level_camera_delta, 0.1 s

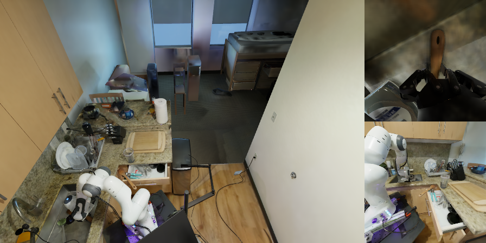R -857 1690 596, 9 100 -2, -38 1 -93, 44. Camera 1547, 0 67 75, 100 0 0

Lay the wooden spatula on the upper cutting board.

R500498500500500500460
